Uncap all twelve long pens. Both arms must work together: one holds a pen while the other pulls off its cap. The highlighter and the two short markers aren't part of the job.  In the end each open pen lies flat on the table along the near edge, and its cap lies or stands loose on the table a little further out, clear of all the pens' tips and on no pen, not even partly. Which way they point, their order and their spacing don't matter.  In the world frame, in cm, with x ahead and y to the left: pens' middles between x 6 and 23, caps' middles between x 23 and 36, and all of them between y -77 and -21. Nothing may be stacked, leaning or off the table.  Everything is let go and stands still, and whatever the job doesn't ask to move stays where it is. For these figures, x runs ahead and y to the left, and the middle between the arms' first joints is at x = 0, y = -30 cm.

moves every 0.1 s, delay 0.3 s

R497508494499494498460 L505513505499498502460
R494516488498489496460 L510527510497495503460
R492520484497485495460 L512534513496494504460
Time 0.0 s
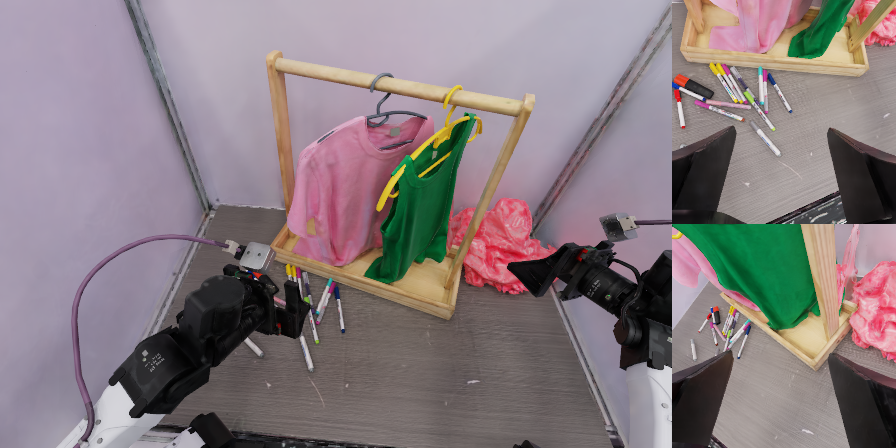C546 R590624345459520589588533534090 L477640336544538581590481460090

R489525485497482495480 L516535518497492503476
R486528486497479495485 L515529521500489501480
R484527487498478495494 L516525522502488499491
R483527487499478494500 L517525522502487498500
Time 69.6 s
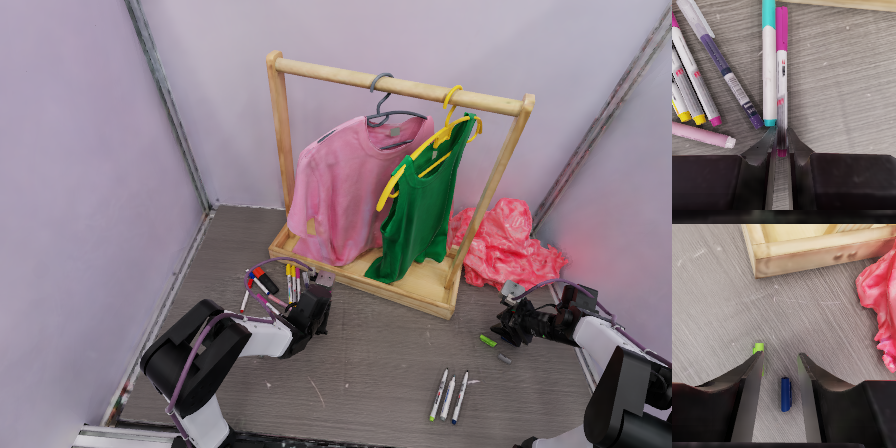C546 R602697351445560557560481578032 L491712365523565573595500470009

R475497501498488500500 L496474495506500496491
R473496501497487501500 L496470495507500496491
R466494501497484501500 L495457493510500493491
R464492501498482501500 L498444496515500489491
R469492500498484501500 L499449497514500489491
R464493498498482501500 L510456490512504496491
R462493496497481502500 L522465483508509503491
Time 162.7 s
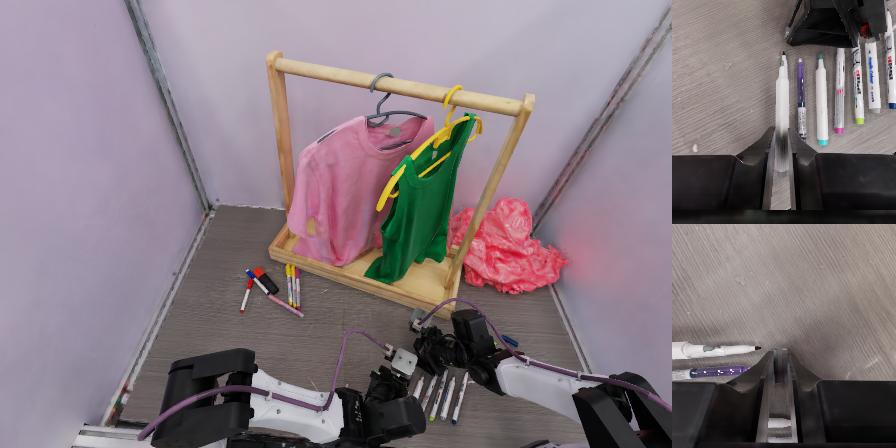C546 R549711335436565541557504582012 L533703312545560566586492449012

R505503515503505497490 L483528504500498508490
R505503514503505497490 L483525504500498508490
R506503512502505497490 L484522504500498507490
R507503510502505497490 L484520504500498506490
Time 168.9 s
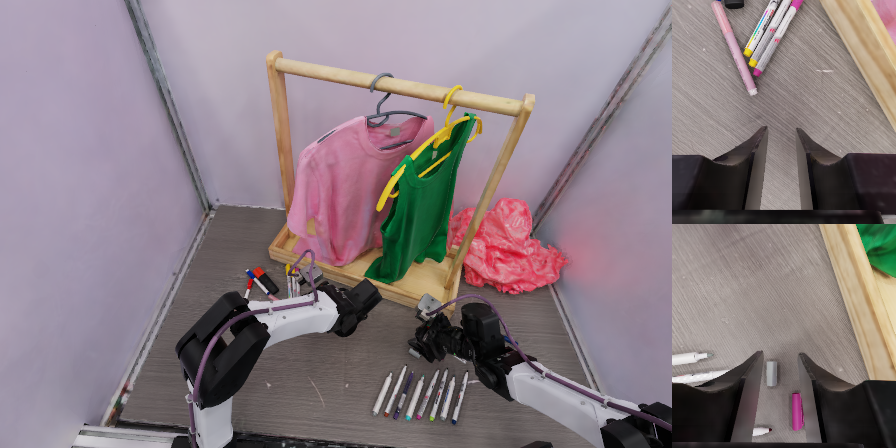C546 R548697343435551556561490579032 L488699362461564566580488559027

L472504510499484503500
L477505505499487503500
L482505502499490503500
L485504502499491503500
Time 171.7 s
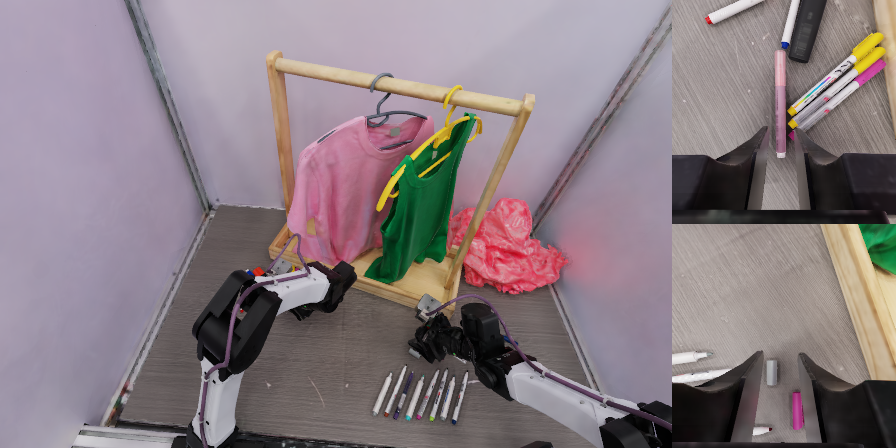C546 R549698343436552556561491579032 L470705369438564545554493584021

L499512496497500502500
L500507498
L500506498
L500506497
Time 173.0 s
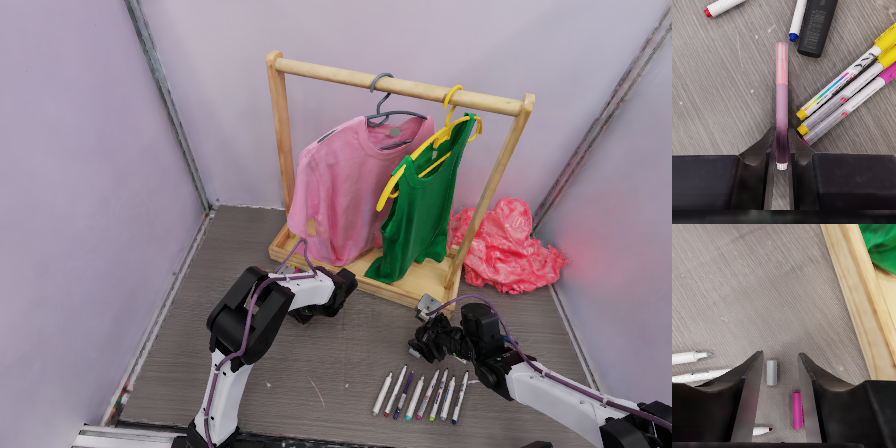C546 R549698343436552556561491579032 L468712368434562542554500584010

L504491500501500496490
L506477503505500493490
L508463506509500490490
L510449508513500487490
L508451508513501489490
L512456503509508494490
L517466495503516500490
L522476489498522504490
L528478486497526505490
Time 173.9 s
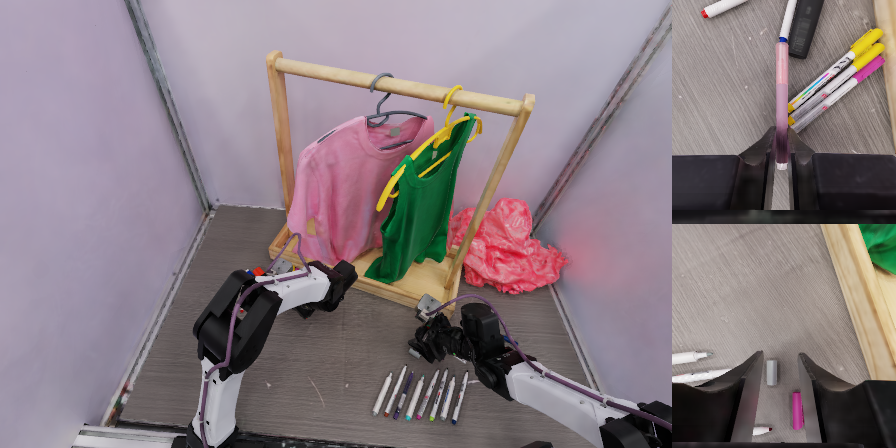C546 R549698343436552556561491579032 L471704369440566546554490584010

L530478486498528505490
L528478487499528505490
L528479487500528506490
L528480488500528506490
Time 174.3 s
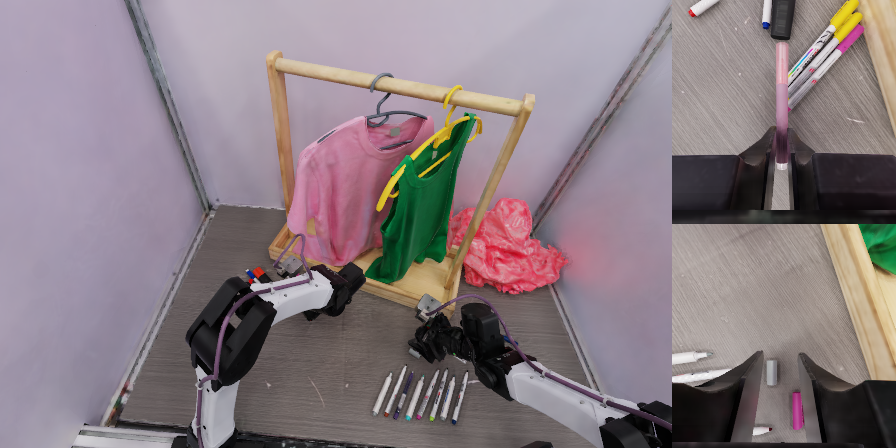C546 R549698343436552556561491579032 L478701366447566553568496573010

L529480488501527506490
L528481487501527505490
L528480486502527505490
L527480485502528505490
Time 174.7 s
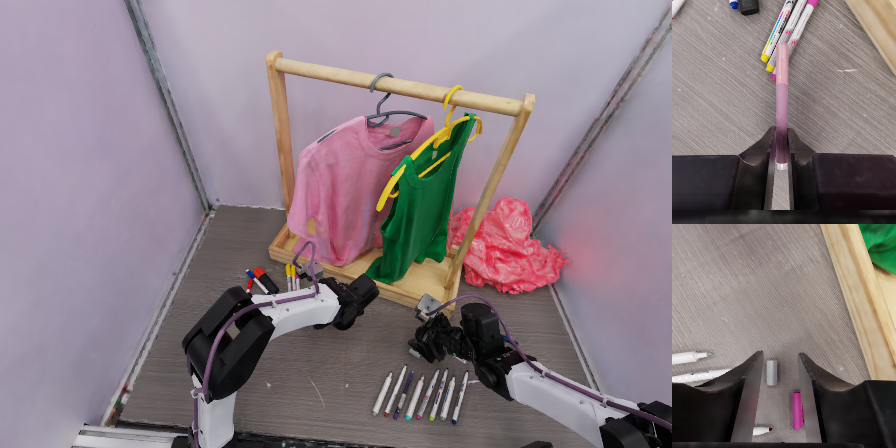C546 R549698343436552556561491579032 L486700360458567561585506552010

L527480485503528505490
L528481484504528505490
R498498497499492499500 L528481484505527505490
R495496494498484499500 L528481484505527504490
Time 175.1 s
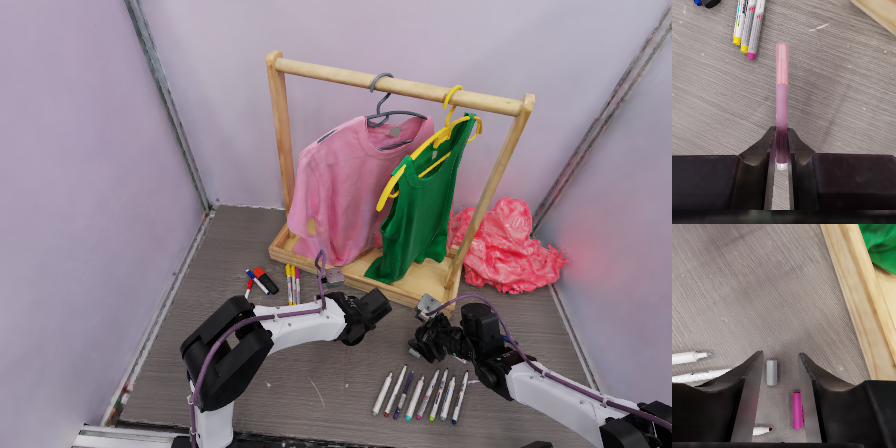C546 R549698343436552556561491579032 L494700354470567568595515527010

R492497491496476498500 L527481483506527504490
R491500485495471498500 L526481483506527503490
R489505479493468497500 L527481482507527503490
R489507474492467497500 L528480482507527502490
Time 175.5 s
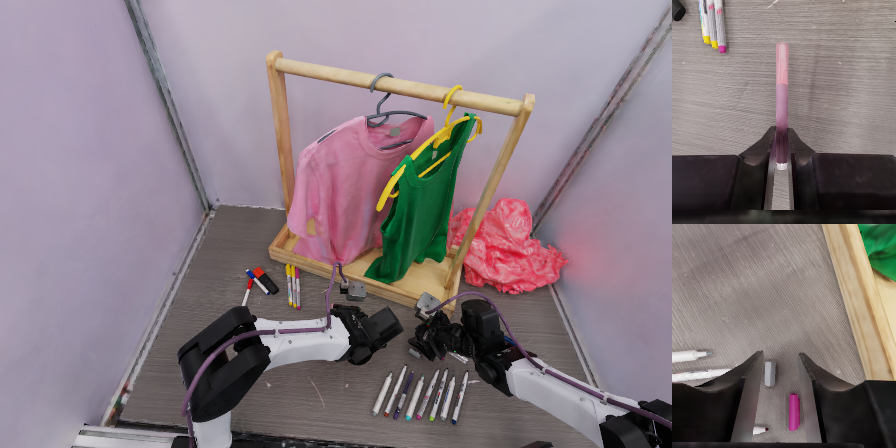C546 R548696344433552553556490582032 L501700347483567573597524501010

R489507472492467497500 L528480481508527502490
R490506471492467498500 L527481480508527501490
R491507469492467498500 L526480480509527501490
R492506469492467498500 L526480479509527500490
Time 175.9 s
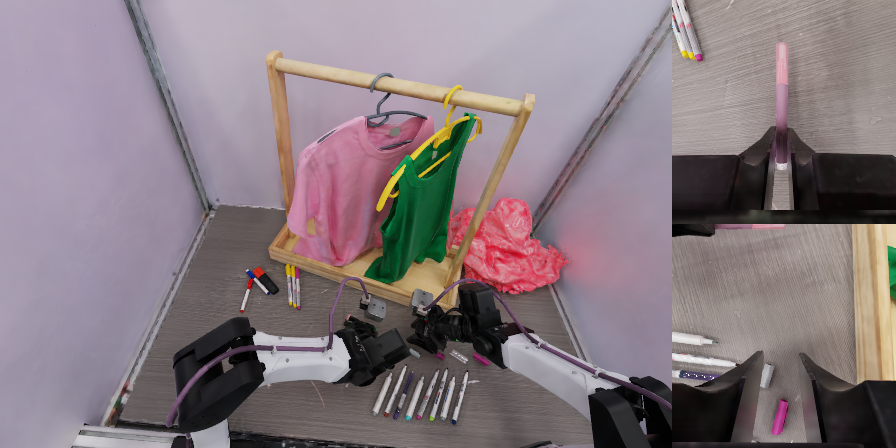C546 R546695344424556533533490594032 L507700339497566575591532475010

R493505468492467498500 L526480479509527500490
R493504467492467498500 L527480478509527499490
R495502468492475500500 L522479486508520496490
R494501467492477500500 L520479487508518495490
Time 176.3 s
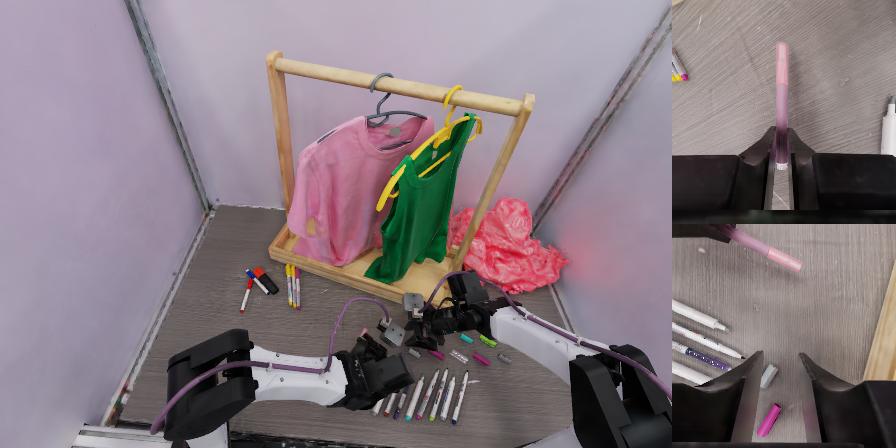C546 R543696342421561509505492600032 L512701331512565575578540453010

R494500466491478500500 L519478489508516494490
R492498471492479500500 L518479487508516494490
R494499475492484501500 L517479490506512494490
R497499474492487501500 L515479492506510493490
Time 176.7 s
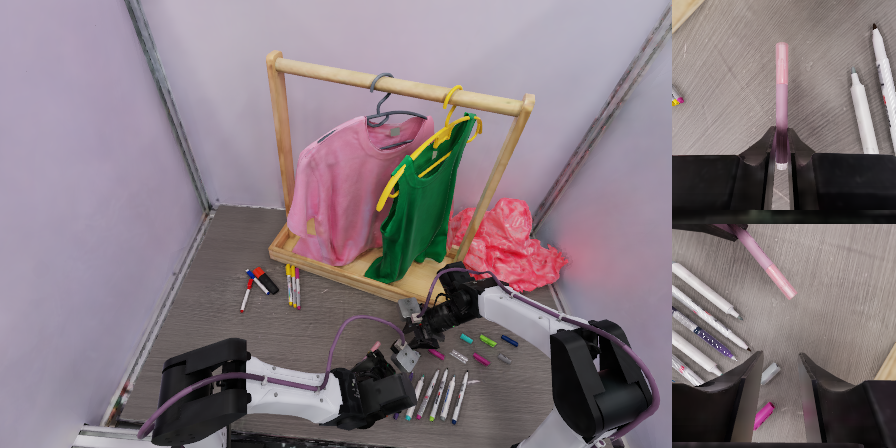C546 R543698339424565490482494598032 L516701325525563573564546439010

R498498475492488500500 L514478494505509492490
R496498477492489500500 L514479493505509492490
R496498478492489500500 L513479492505509492490
R498499478492489499500 L514479492505509492490
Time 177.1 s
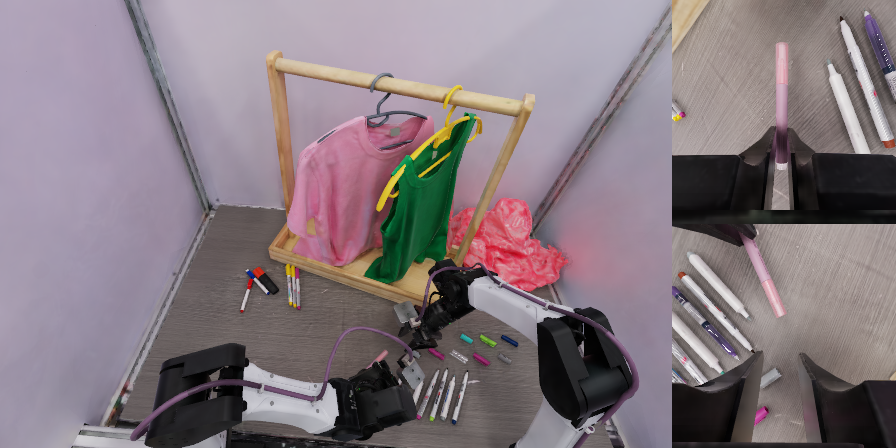C546 R541698337427566479468494595032 L519701321532562571554550432010

R499499479492490498500 L513480492505509492490
R500499480492491498500 L512480494505507491490
R501500480492494498500 L511479497504505491490
R502500480492496498500 L510478499503503490490
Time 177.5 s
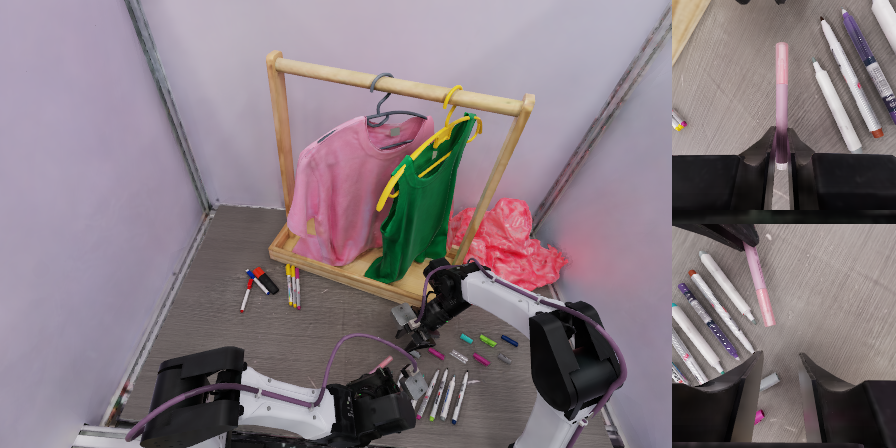C546 R540697337430565472459495591032 L520701319537562569548552429010

R503500481493497498500 L510478501503501490490
R502499482493498499500 L509478501503501490490
R502499484493498499500 L509479501503500490490
R502500488494499499500 L508480501503500491490
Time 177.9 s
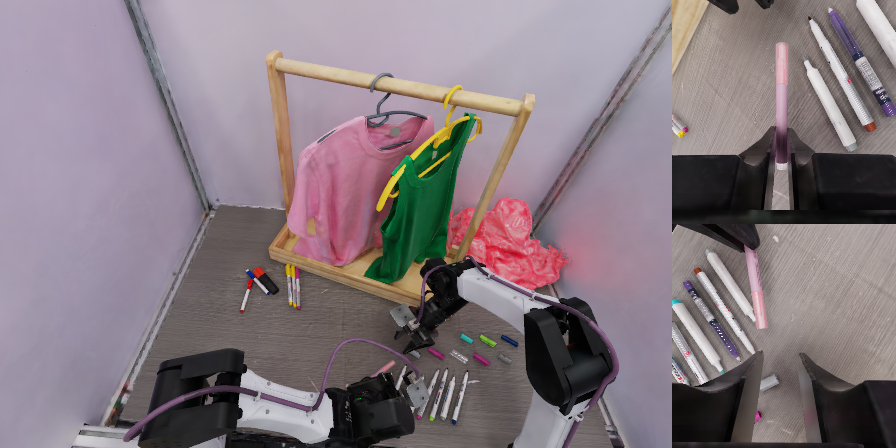C546 R539697336431566469455495589032 L521702317540561568544553427010

R501500491496500500500 L506486501502500493490
R500500495 L502494501502499497490
R499500497 L499500502
R499500498 L497502502
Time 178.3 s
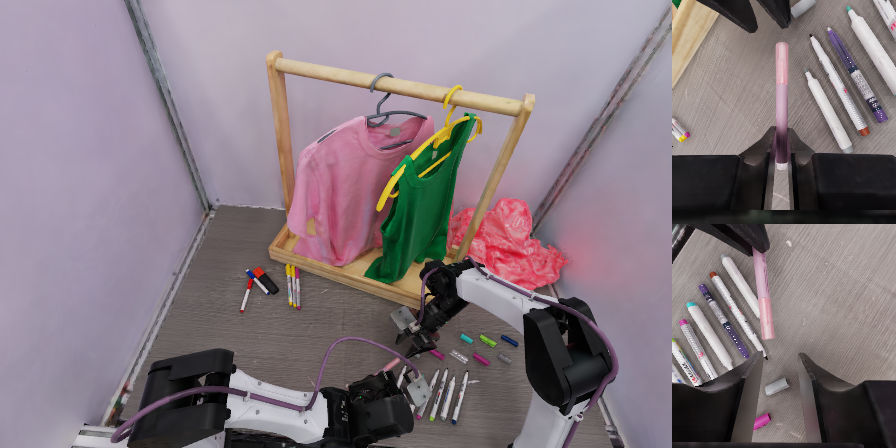C546 R540697332433565465453500588032 L523697317545557568546550427010

L497502502
L498502501
L498503501
L499503500
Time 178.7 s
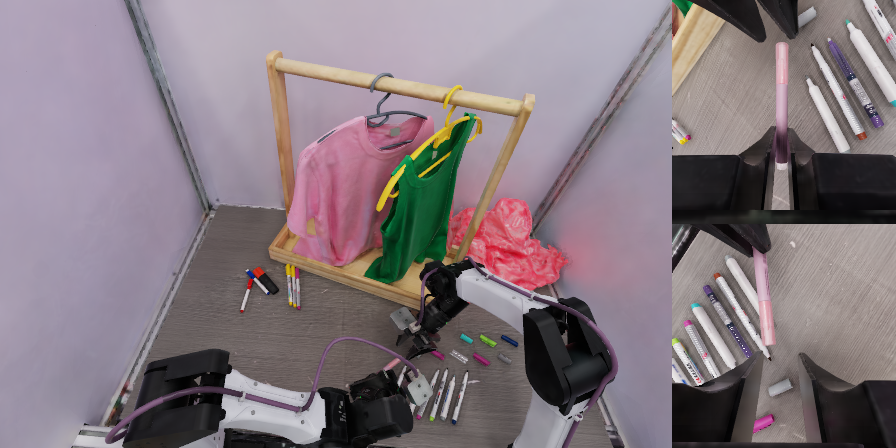C546 R540697332433565464453501588032 L523696317546555569548550428010

R498499501 L499503500
R499499501 L499503500
R499499501 L499503500
R499499502 L499503500
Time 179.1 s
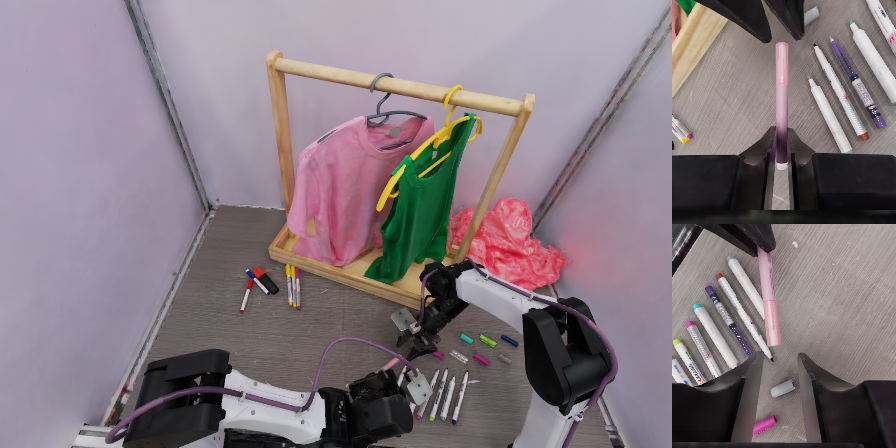C546 R540698331433565463453502588032 L523695317546555570548550429010

R499499502 L499502500
R500499502
R500499502
hold
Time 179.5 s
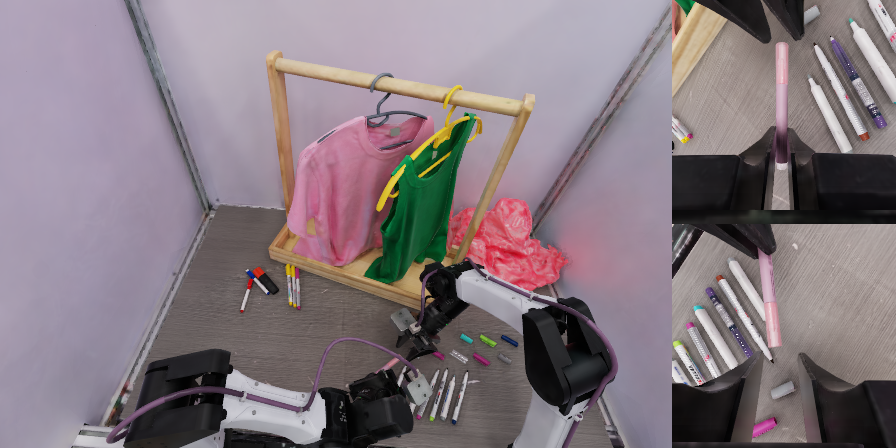C546 R540698331433564463453501588032 L523696317545555570548551429010

hold
R494497495501497500500
R487494489502494500500
R482494484502491500500
R481494482502491500500
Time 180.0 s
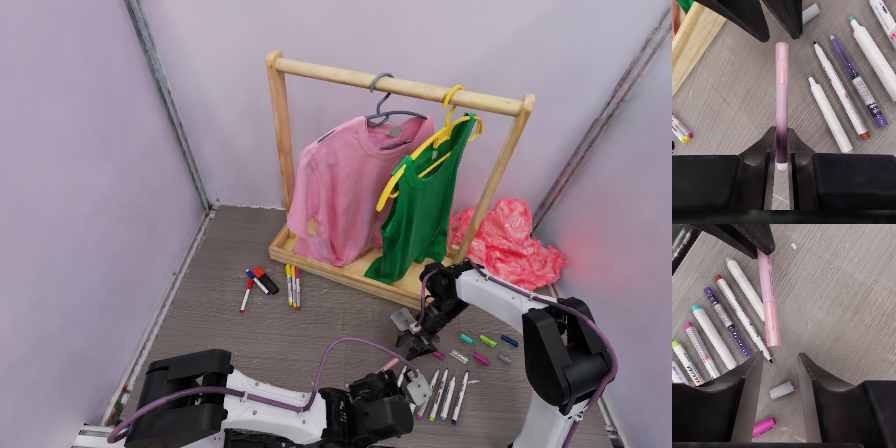C546 R540698331432564464453501588032 L523696317545556570548551429010

R486495487502493500500
R491495491501496500500
R496496496501498500468
R499496499501499500468
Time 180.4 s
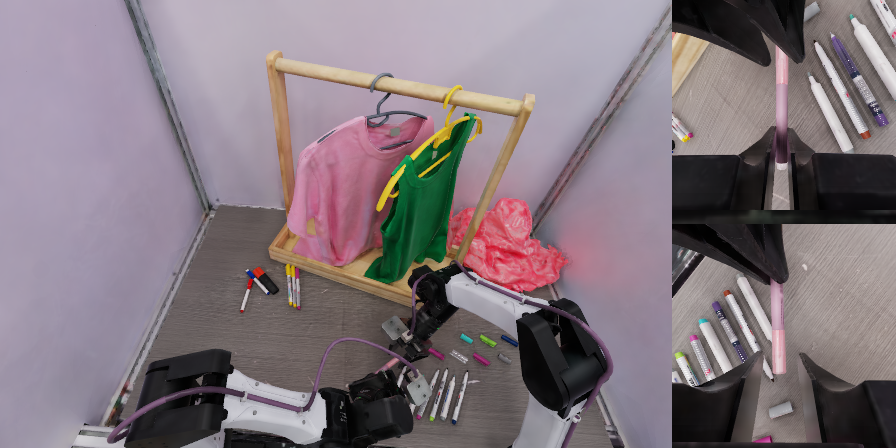C546 R534697326436564458445501584032 L523696317545556570548551428010

R500496500501500500479
R501496500501500500489
R501496500501500500489
R501496500501500500489
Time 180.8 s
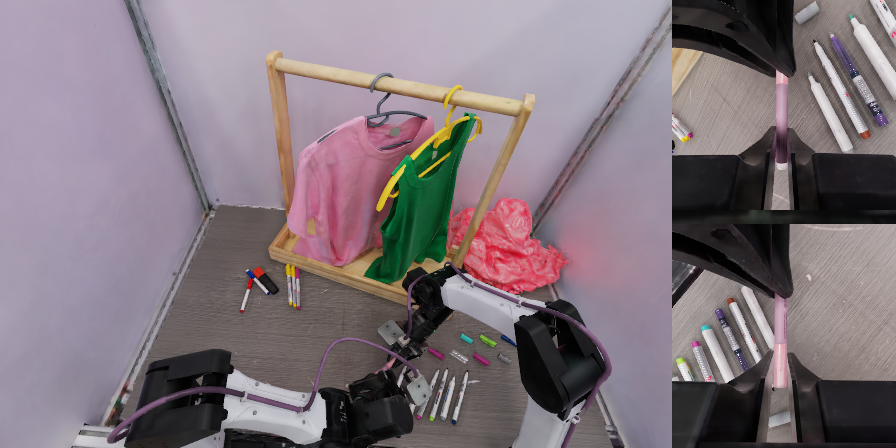C546 R532697325437564456443501582011 L523696317545556570548551428010

R506498504503500498490 L496503499499500501490
R511501509504500496490 L491506497499500504490
R518503514506501493490 L485510496499501506490
R524506518508501491490 L479514495499501509490
R530506522509501488490 L473516494499501512490
R536506526511501485490 L467516493499501514490
R539502528508500490490 L469511490499501510490
R534497522502499498490 L478501488499500502490
R527498514498505501490 L496490490497497492490
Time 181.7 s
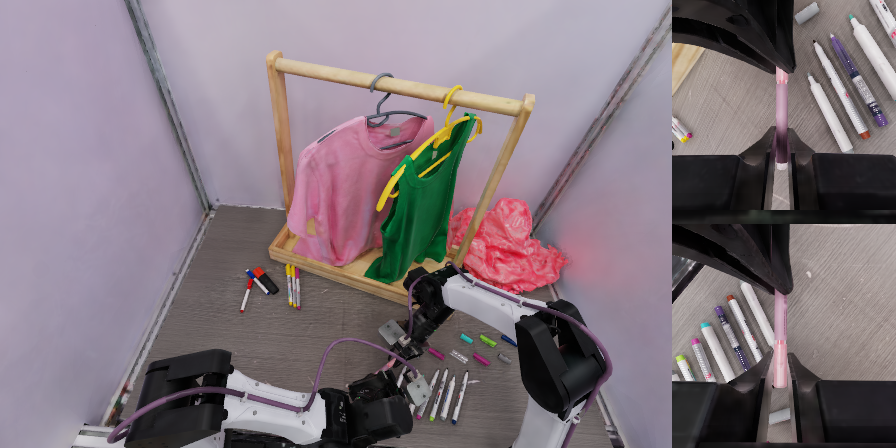C546 R535698326439567458444501583011 L522697317544557570546552428010

R523505507495513501490 L507485493494493487490
R515510505493519501490 L509491497491489486490
R509509508494523502490 L510495498490488486490
R503504518498526503490 L513495497489488484490
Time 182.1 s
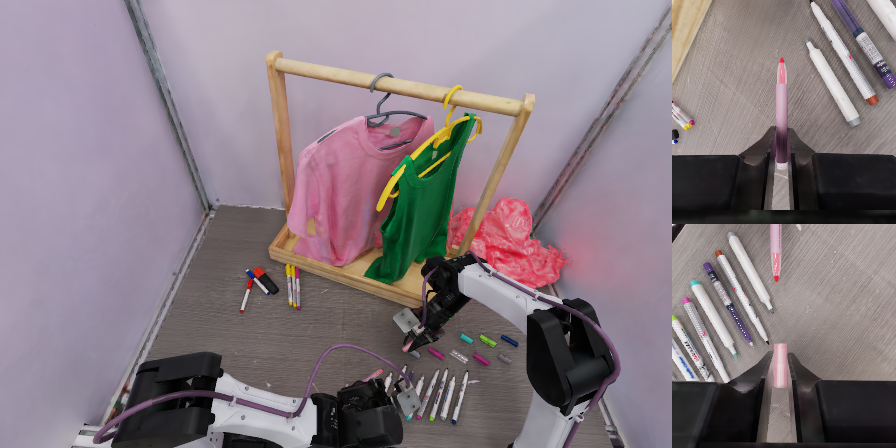C546 R544696334439571465448497585011 L516699314542560568542553427010

R499501524501529504490 L514497497488488484490
R497503526501530504490 L514500497488488484490
R496505527501530504490 L514501497488488484490
R496506530502531504490 L514503496488488484490
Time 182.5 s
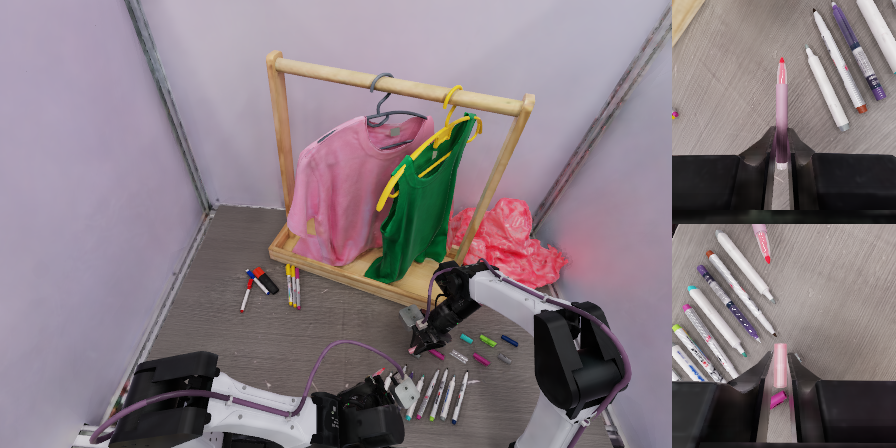C546 R547699334432569473466503594011 L517699313541561568554544428010

R496506531503531504490 L514503496488488484490
R495505532504531504490 L514503497489488483490
R495505535505532503490 L514504497489488483490
R496506536505532502490 L513505497490487482490
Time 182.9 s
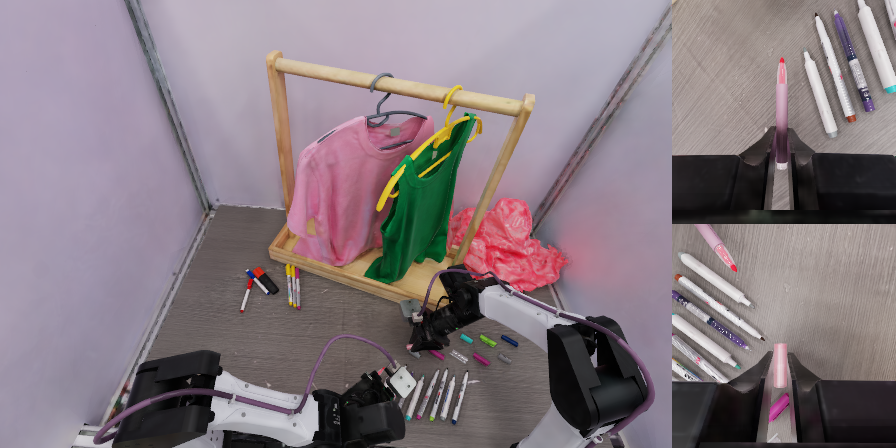C546 R547701337426567491492505600011 L518700313541562567565532431010

R497507537506533501490 L511508497490487483490
R496507536507532500490 L507511497491487484490
R496506536508533500490 L503514498491487485490
R498506536509534500490 L501515498492487485490
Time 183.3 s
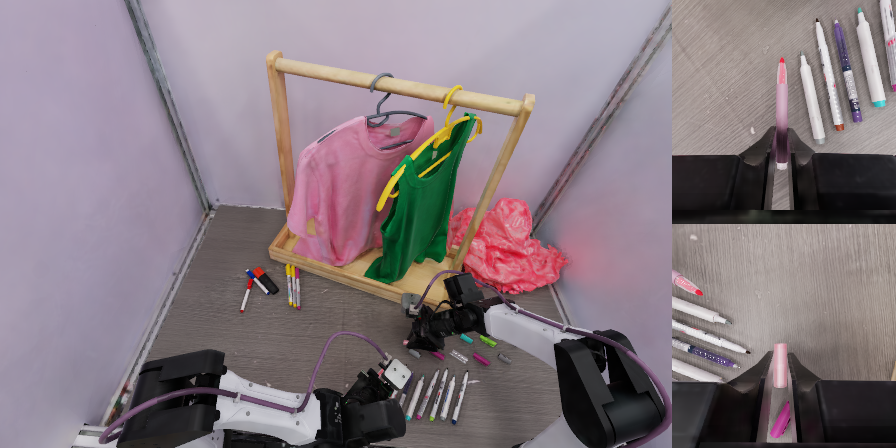C546 R546704341425565511520506598011 L519702312541563567575518437010

R500506535510535501490 L501513499492487484490
R503505531509527500490 L501513500494490488490
R504503527507519500490 L501512501496493493490
R505503523506512499490 L500513501498495497490
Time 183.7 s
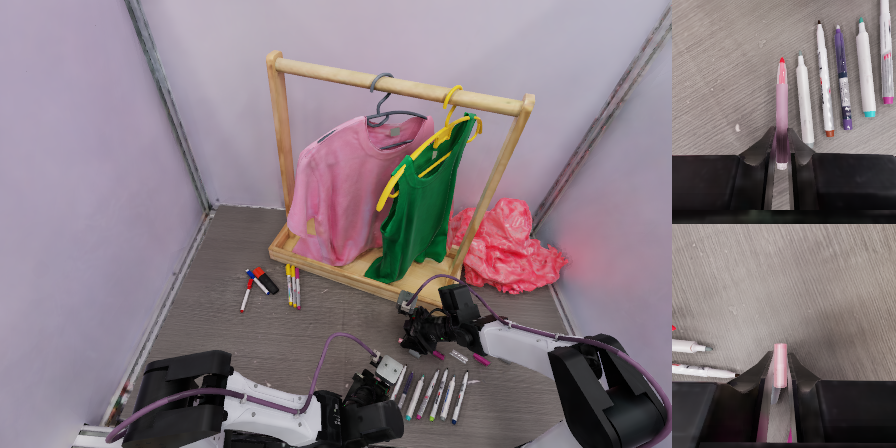C546 R544709344431566530544506589011 L520705311541562567583505444010

R505506519504509498490 L499513501498496499490
R505510514503506497490 L498511501499497500490
R504510515502505497490 L500509501
R502509517503504498490 L503507502
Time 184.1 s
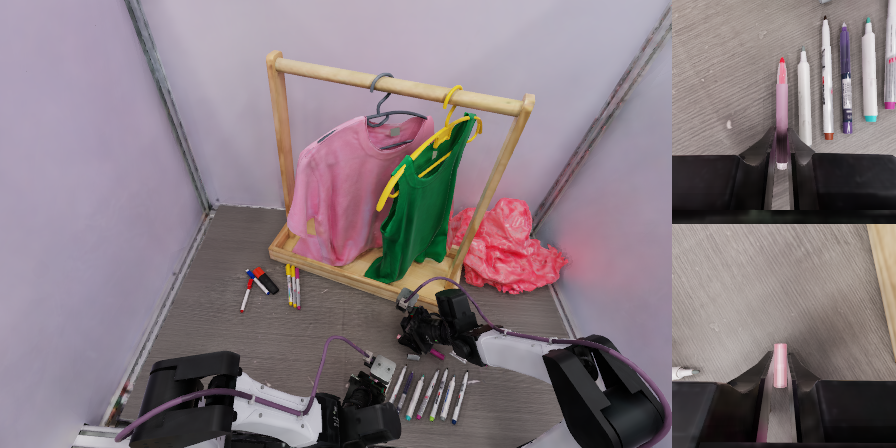C546 R543710347436565541557504582011 L520708311540563567586499449010

R501506518504504498490 L503505502
R501503519505504498490 L503502502
R502503517504504498490 L503499502500498498490
R502503516504504498490 L503499502500498498490
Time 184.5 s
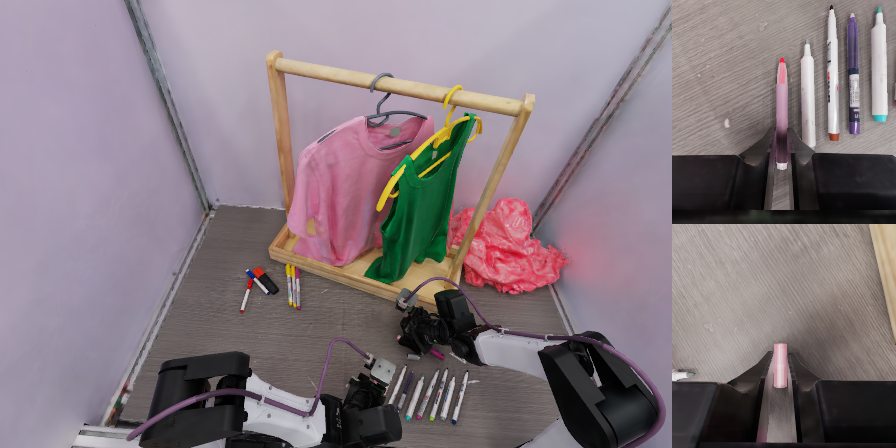C546 R544711348437566541558505581011 L520711311539564567586501449010

R502503516504504498490 L503499502500498498490
R502503516504504498490 L503499502500498498490
R503503514503504498490 L503499502500498498490
R503503509502503498490 L503499502
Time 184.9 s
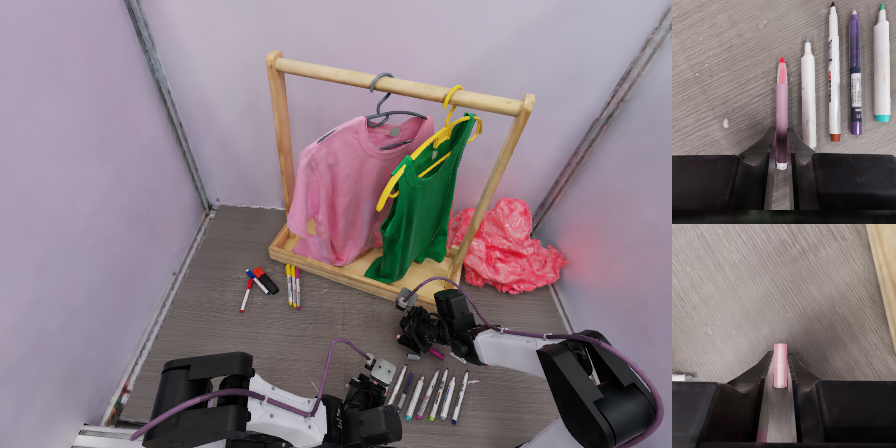C546 R543711348437565542558505581011 L520712311538564567586501449010

R503503503 L503499501
R503503500 L502499501
R502503499 L502499501
R502503498
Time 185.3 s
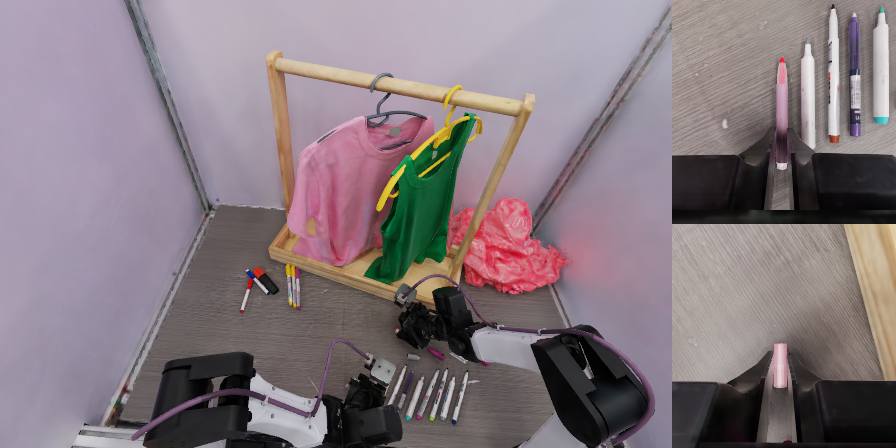C546 R543711352438564546561501580011 L520712311538564567587500450010

R502503498
R502503498
R502503498
R501503498
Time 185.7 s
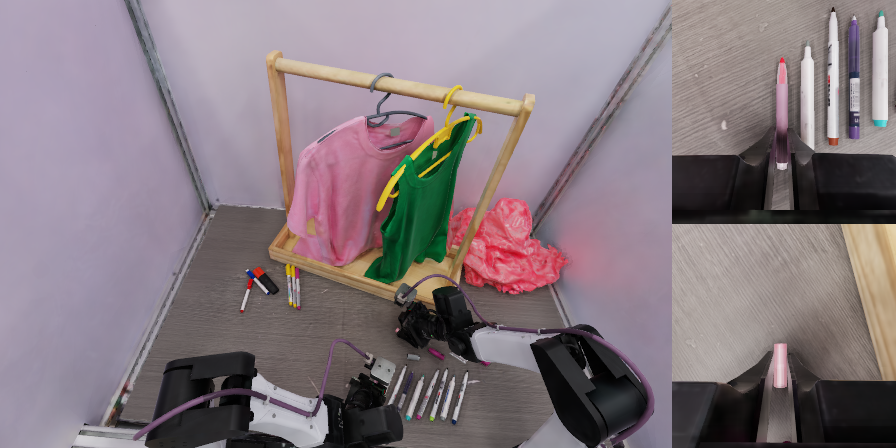C546 R544711353439564546561501579011 L520712311538563567587500451010

R501503498
R501502498
R501502498
R501502498499500499514 L500499499500500500514
R501502498499500499511 L500500499500500500508
R501502498499500499510 L499500499500500500507
R502502498
R502502498
R502502498
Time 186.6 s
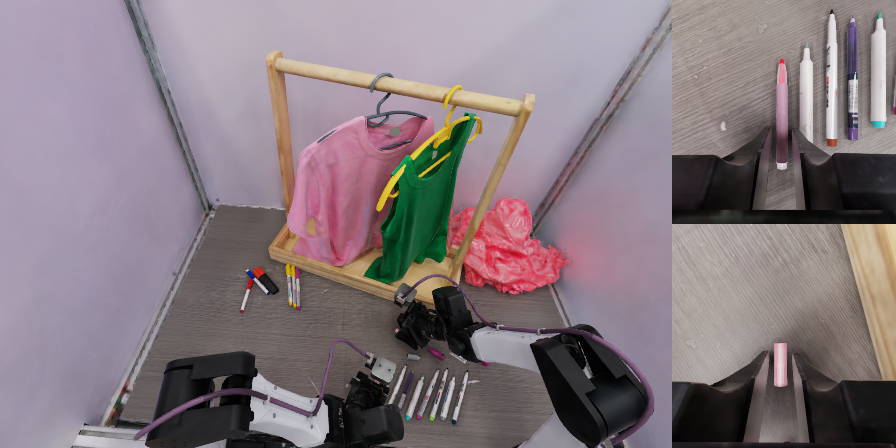C546 R543711353439564546561501579022 L521711312538563567587499451019

R501502498
R501493500501500500500 L502491500500500497500
R500483503504500502500 L505481500500500494500
R499468506509500503500 L508467501501500488500
R497453508513500505500 L511454501501500484500
R495449510515499506510 L508453513501497486510
R493449512516498507510 L501461526501494491510
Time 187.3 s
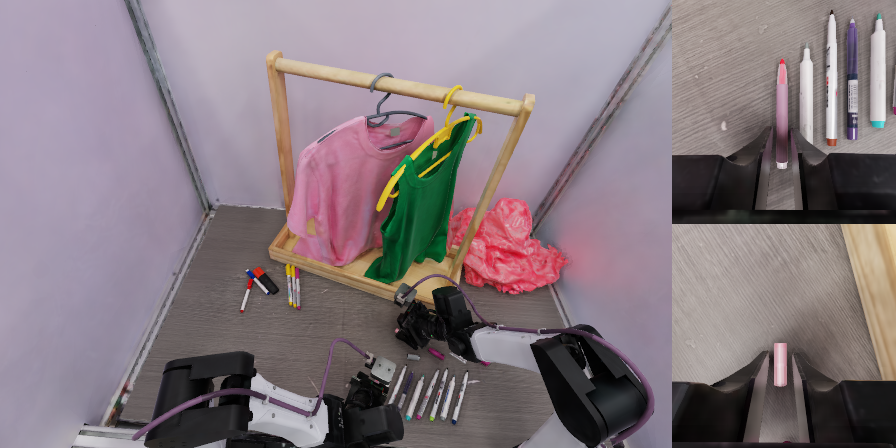C546 R544711352440565546561501579022 L521710312539563567587498451018

R493460510513498507508 L497475530500494496507
R493471508510498506500 L490486534500493500500
R493475507509498505500 L487492534500494501500
R493475507509498505500 L485492537500494502500
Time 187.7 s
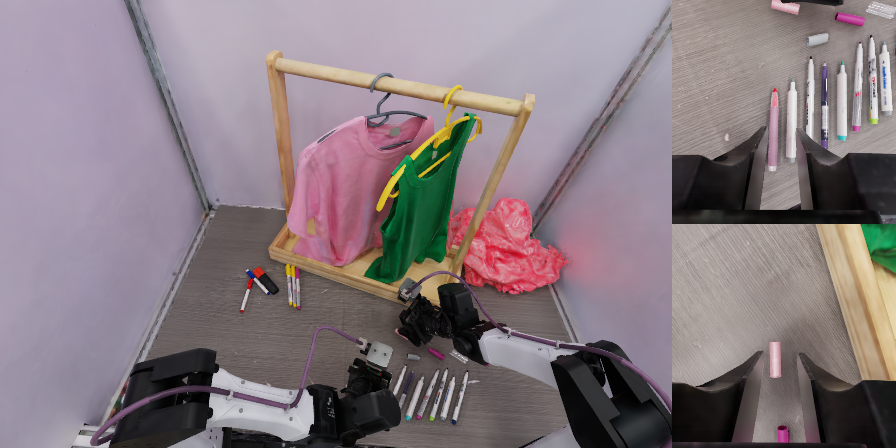C546 R545704353440561551563496578031 L523697316544556570589486456028

R493475507509498506500 L491491527500497501500
R493474507509497506500 L492492527500498500500
R493476507509497506500 L490493527500498500500
R493482505507497505500 L486495534500496501500
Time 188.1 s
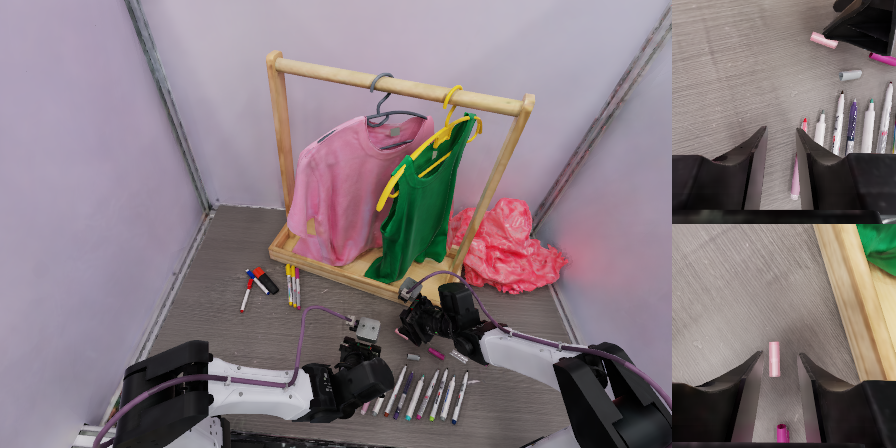C546 R545703354440561552563495578032 L518696328534557575594488467028

R494490503504498503500 L490494528500497500500
R496498500 L491494527500497499500
L491496528500498499500
L485498534500496500500
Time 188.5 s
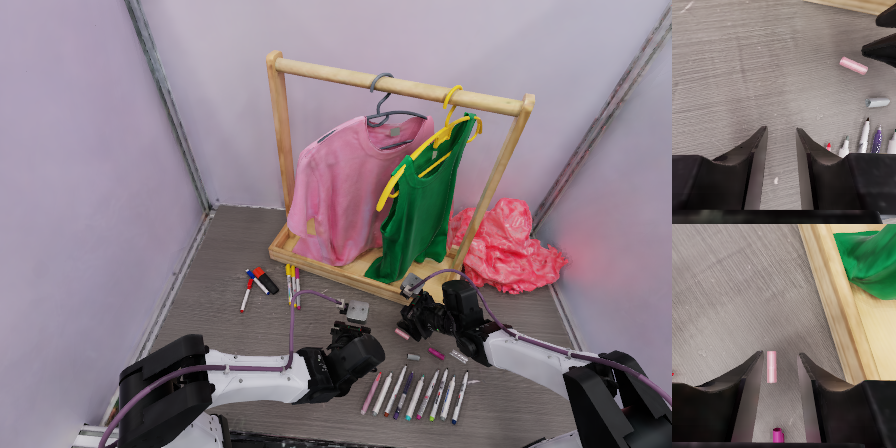C546 R543697355437555555562492578032 L512696338526558578596490475028

R501502499 L490498528
L490499527501498500500
L490500527501498500500
L484500534501496500500
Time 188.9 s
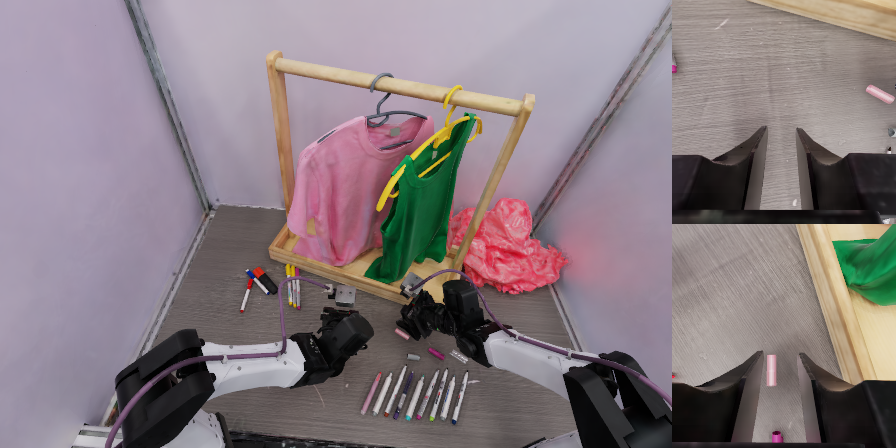C546 R543697356436554556562492578032 L505696347518558579598491484028

L488499528501497499500
L488499528501498499500
L488499527501499499500
L483501533501497499500
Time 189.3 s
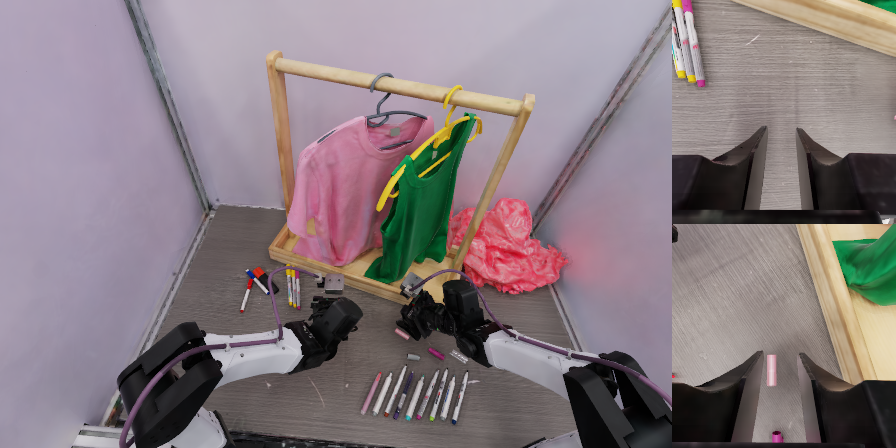C546 R543697356436554556561492578032 L498697356510559580599493492028

L487500528
L486500527502498499500
L486500527502499499500
L483501531502498499500
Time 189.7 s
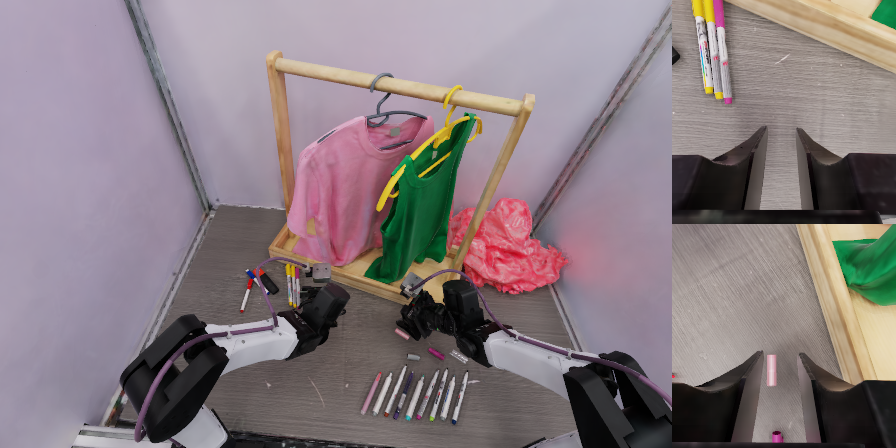C546 R543697356436554556561492578032 L490699364503560580600494501028

L486500528
L491502525502500499500
L497502520502502499500
L498503520
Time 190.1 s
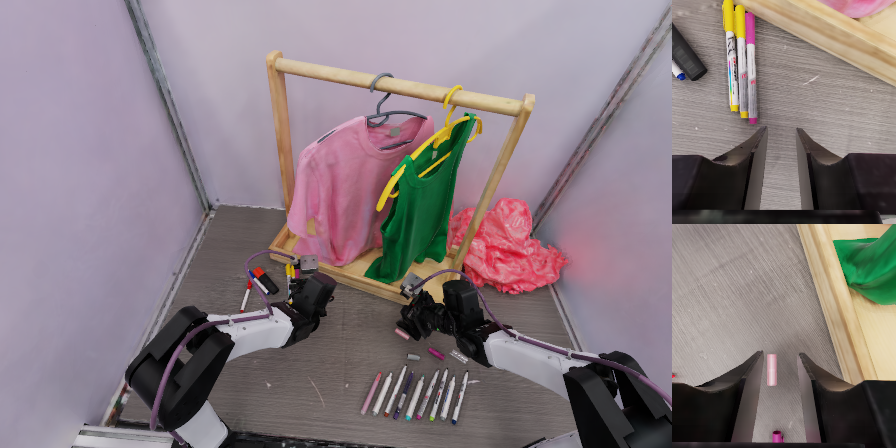C546 R543697355436554555561492578032 L482700371496560580600495508028

L498503518501502499500
L498501517
L501499516502503499500
L502499514502503499500
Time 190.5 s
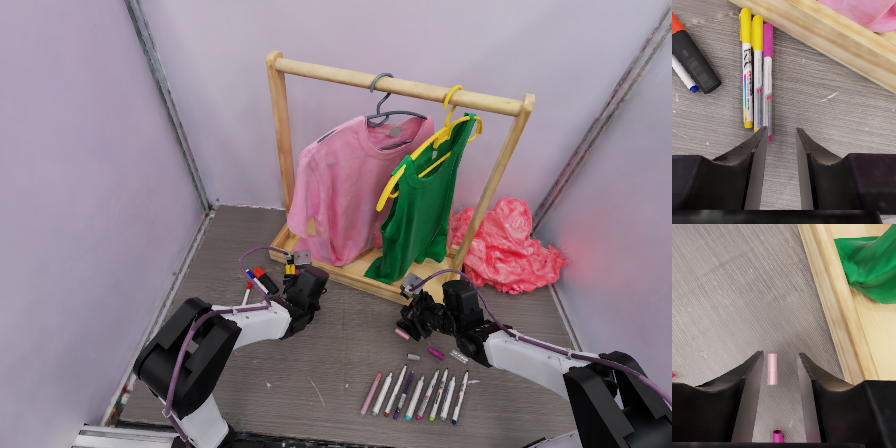C546 R543697355437554555561492578032 L478703375493561579599497511028

L501499513502503499500
L501500513502503499500
L501499513502503498500
L504498512502503498500
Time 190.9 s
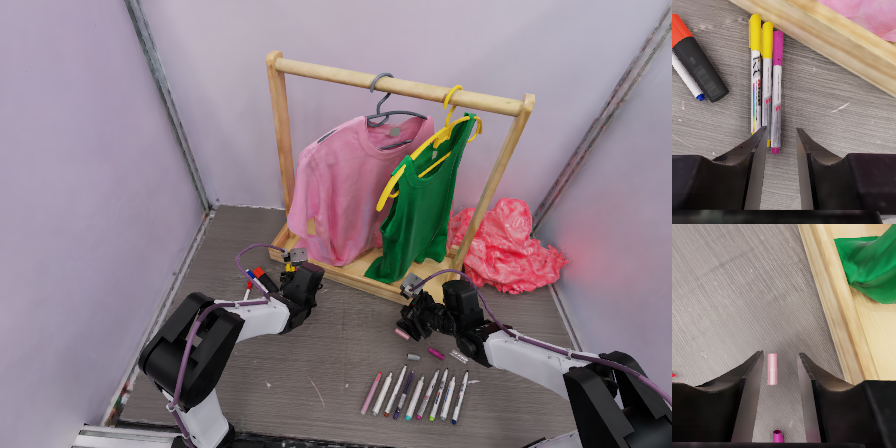C546 R543697355437554555561492578032 L476704378491562578599498513028

L506496510503503498500
L508495508503504498500
L507496507503504498500
L507496507502504499500
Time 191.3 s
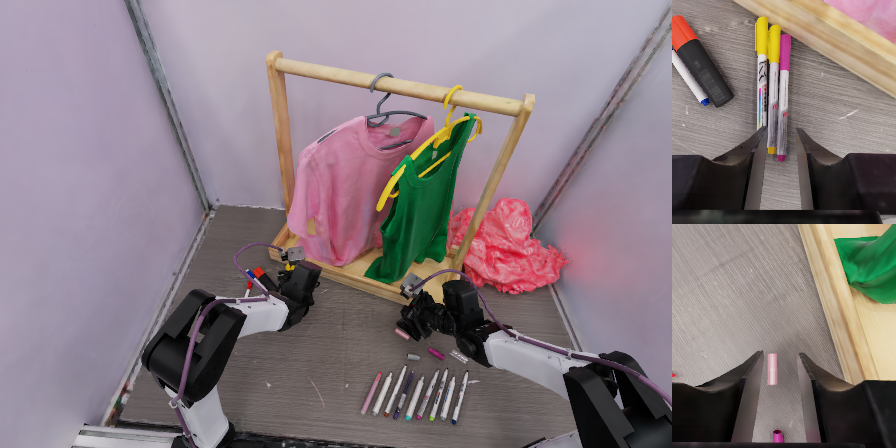C546 R543697355437554555561492578032 L474706379490562578599498514028

L507497506502504499500
L506497505502503499500
L505498504502503499500
L503498503
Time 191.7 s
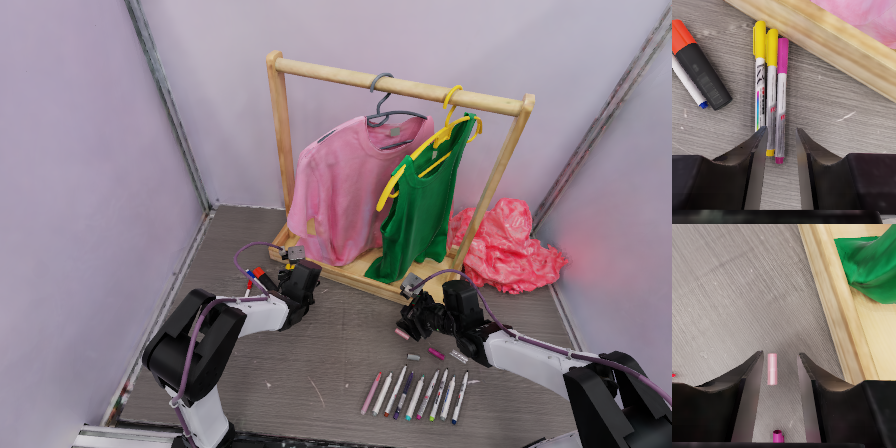C546 R543697355437554555561492578032 L474705380491561578599497514028

hold
hold
L499501499
L498501499
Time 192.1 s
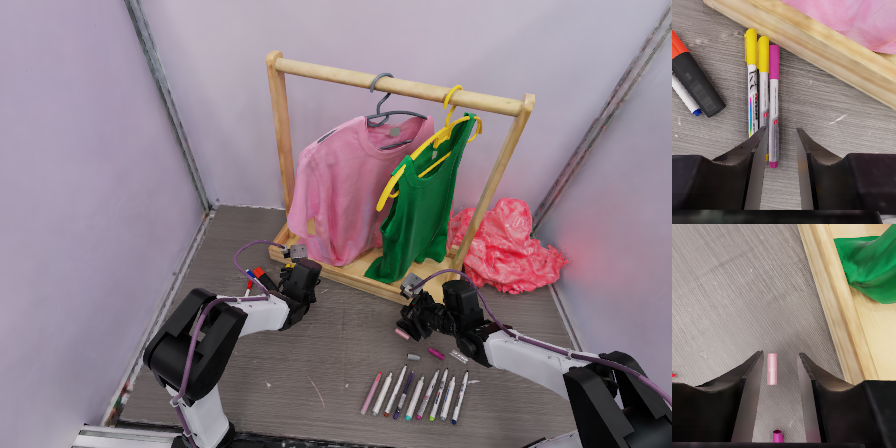C546 R543697355437554555562492578032 L476704382494560580599496510028

L498501499
L498501499
L498501499
L499501499
L499501499
hold
L496511498497499501488
L492520497495498503488
L492526495493498503491
L493526494493498503500
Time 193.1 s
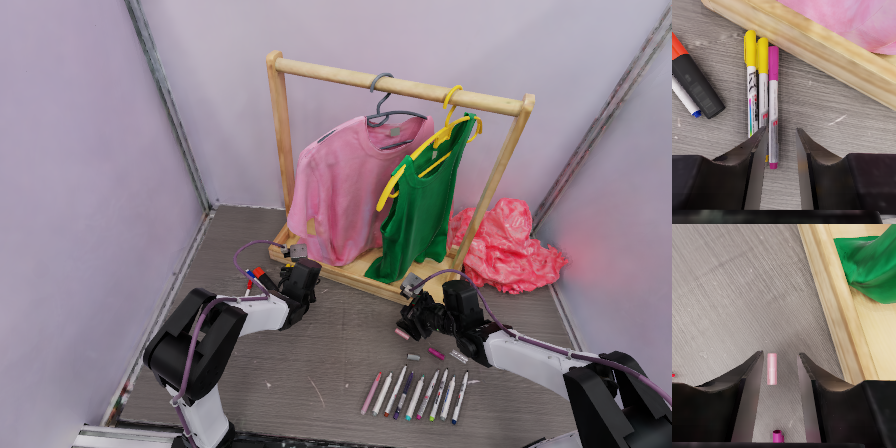C546 R543697355437554555562492578032 L476704382494560580599496510026

L497518495495499502500
L497518493494500503500
L497516492495500503500
L498508494497500502500
